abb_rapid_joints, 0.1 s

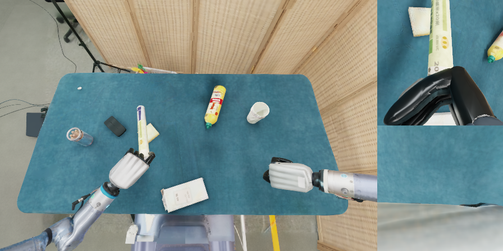R joints 57 -50 -28 -71 -136 75 -5, 339 -324 181, 13 -33 -93, -13 93 -35, 47, tips -24 95 113, -40 133 131, -35 80 77, -48 80 63, -63 76 56. L joints -23 -91 -10 -84 111 71 46, 369 144 167, 47 -26 -84, 44 -76 48, 35, tips 13 97 109, 33 128 132, 34 76 83, 44 79 65, 61 78 58. Camera 265 -16 754, 37 1 -93, 4 -100 0
T_ROB_R: MoveAbsJ [57.0,-49.5,-28.0,-70.8,-135.8,74.7,-5.2], vmax, fine, tool0;
T_ROB_R: g_MoveTo 47.1;
T_ROB_R: Set_thumb [-23.7,94.8,113.4];
T_ROB_R: Set_index [-39.8,133.5,131.3];
T_ROB_R: Set_middle [-35.2,80.1,77.1];
T_ROB_R: Set_ring [-47.7,80.3,63.0];
T_ROB_R: Set_little [-63.3,76.3,56.2];
T_ROB_L: MoveAbsJ [-22.9,-91.2,-9.9,-83.8,110.7,70.8,45.6], vmax, fine, tool0;
T_ROB_L: g_MoveTo 35.1;
T_ROB_L: Set_thumb [12.9,97.0,108.9];
T_ROB_L: Set_index [33.0,128.0,132.0];
T_ROB_L: Set_middle [34.2,76.3,82.9];
T_ROB_L: Set_ring [43.9,79.3,65.4];
T_ROB_L: Set_little [60.8,77.7,58.3];

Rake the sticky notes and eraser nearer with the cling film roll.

T_ROB_R: g_MoveTo 52.1;
T_ROB_R: Set_thumb [-23.5,95.2,113.0];
T_ROB_R: Set_index [-39.8,132.9,131.2];
T_ROB_L: MoveAbsJ [-25.7,-94.4,-7.8,-77.5,114.7,70.1,48.1], vmax, fine, tool0;
T_ROB_L: g_MoveTo 0.0;
T_ROB_L: Set_thumb [13.0,96.8,109.3];
T_ROB_L: Set_index [32.9,127.5,131.9];
T_ROB_L: Set_middle [34.2,76.2,82.8];
